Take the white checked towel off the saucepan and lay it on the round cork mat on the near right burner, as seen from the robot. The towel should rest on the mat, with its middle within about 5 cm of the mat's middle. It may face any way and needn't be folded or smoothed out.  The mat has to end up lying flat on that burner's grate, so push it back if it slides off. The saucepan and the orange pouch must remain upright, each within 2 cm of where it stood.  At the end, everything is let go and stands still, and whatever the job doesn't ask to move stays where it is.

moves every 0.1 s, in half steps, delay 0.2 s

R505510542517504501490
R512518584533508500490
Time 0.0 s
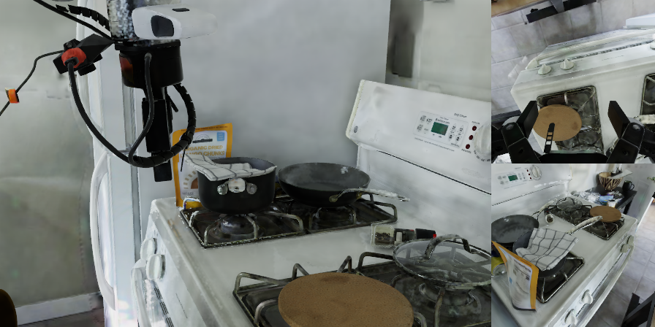C514 R475545417506600506512505401088e357479372

R522530633555512501493
R525538661565516502500
R528542676571518505500
R528544681574520506500
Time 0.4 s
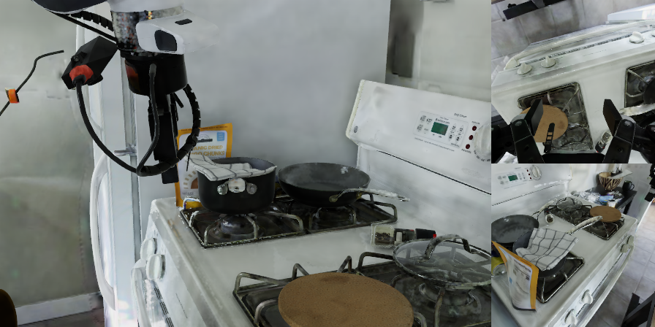C514 R477547428507597522510521403078e359478371

R529546682575520507500
R531548679574520506500
R533550670571518505500
R537554665569518504500
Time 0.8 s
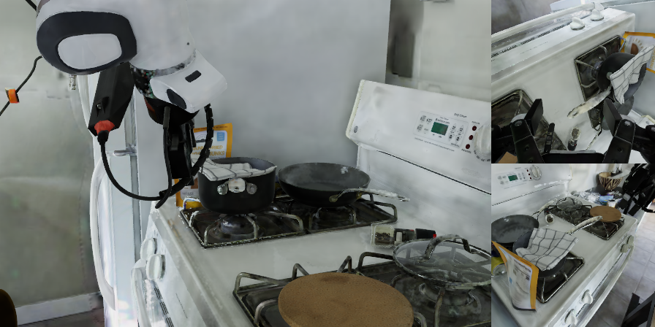C514 R480553459510578561500562421078e374473365

R538558648561516504500
R543556641556518503500e657466605
R548540607539514499500e613474602
R548526576526512496500e578482588
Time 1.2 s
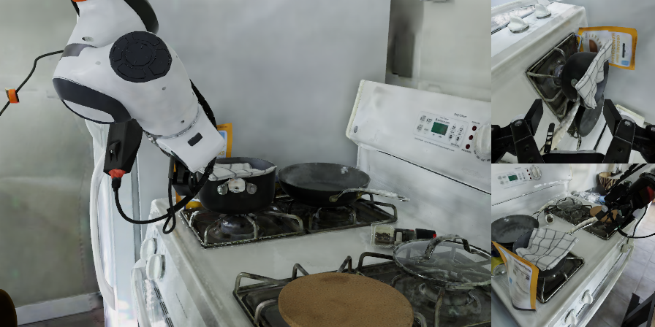C514 R481559477511558581493582443078e392469364

R541514550511508495500
R532502529505504497500
R524490520
R517488515
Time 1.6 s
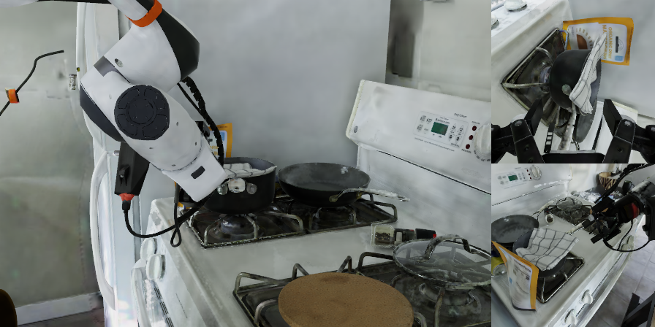C514 R484564486516548586490588453078e402466374

R513490513
R509494511
R507500507
R503502505
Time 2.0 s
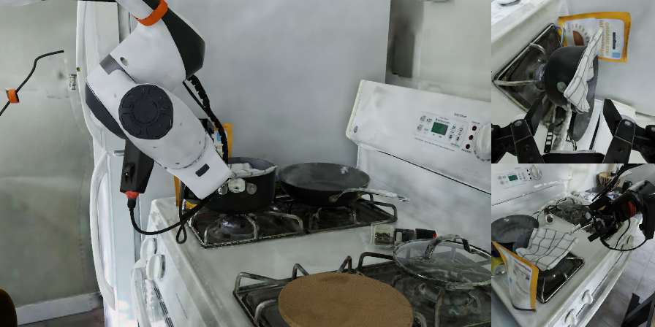C514 R486563488517546587491589455078e403466375

hold
hold
hold
hold
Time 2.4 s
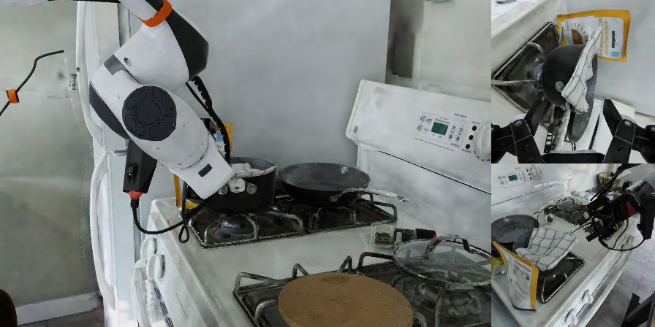C514 R487563489517546587491589455078e405466376

hold
R502504522
R505510546
R507518557
R511528559496498498500
R510526543496498498460
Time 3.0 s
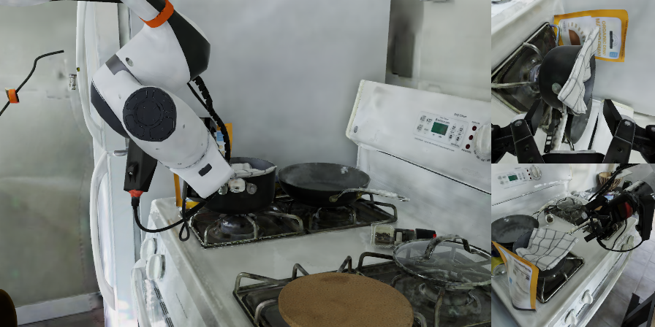C514 R487563493517544588490590457078e406466379

R507518526496500498460
R504510514497500499460
R501502506497500499460
R498498504500500500460
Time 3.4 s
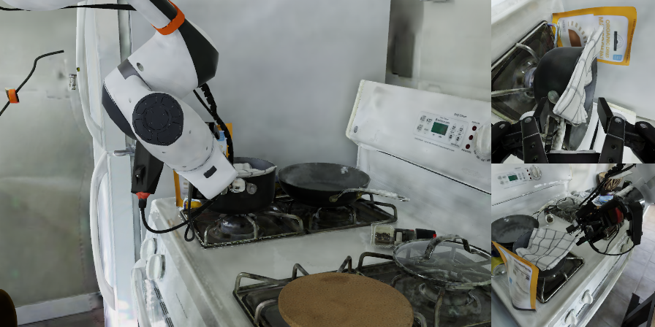C514 R488566498517545588491589456055e409466385

R497498502500500500460
R497498502498500501464
R497498499498500501474
R501500497498502501483
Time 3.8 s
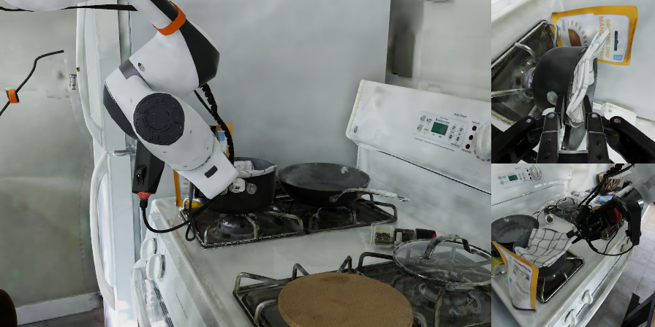C514 R488566498517545588492589456021e409466386

R501502494498502501490
R503502493498502501490
R503502493498502501490
R501504494
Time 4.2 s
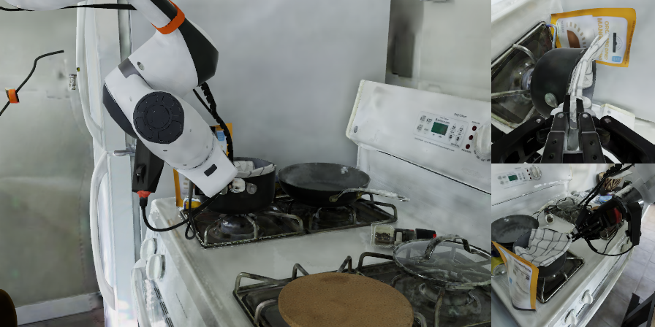C514 R488565499517545588492589456010e409466386

R500504496
R498502497
R498502497
hold
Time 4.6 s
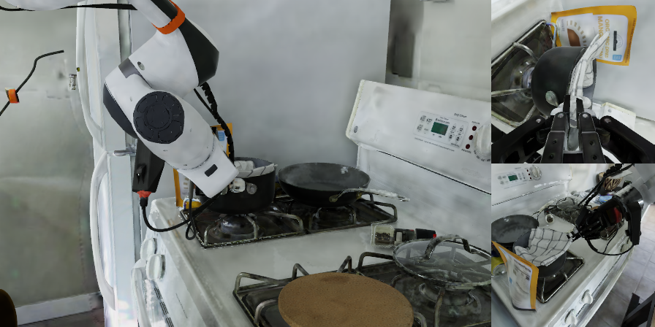C514 R488565498517545588492589456010e409466386

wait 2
R500464504
R505428511
R510376524
R515336535
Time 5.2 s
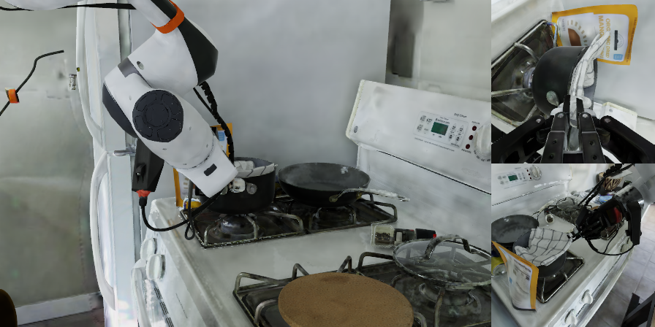C514 R488565498517546587491589455010e408466385

R516312544
R515306547
R514320548
R515336547
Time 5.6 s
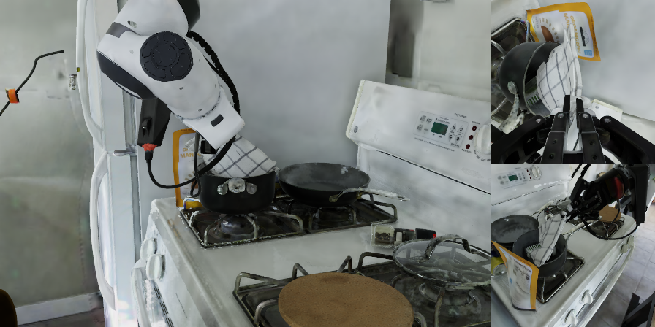C514 R492540503517547587491588454010e404466379

R512394535
R510444520
R508484509
R505502504
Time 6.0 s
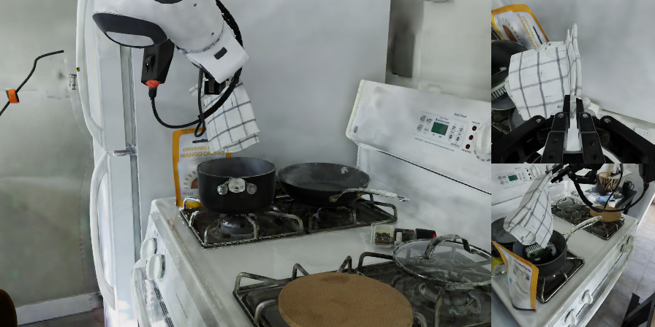C514 R493521509518545588492589456010e402466376

R503502505
R503502505
R503502505
R503500505
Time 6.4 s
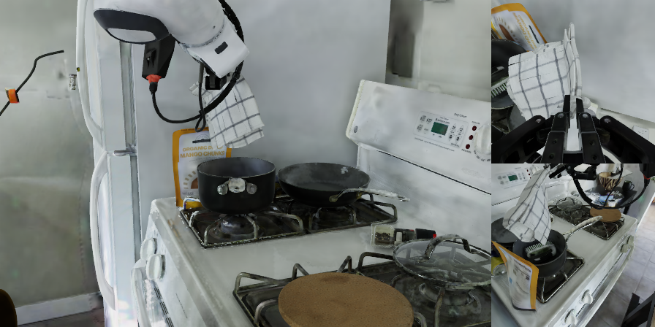C514 R493520509518545587491589456010e401466376

R501500506
R500498504
R498498504
hold
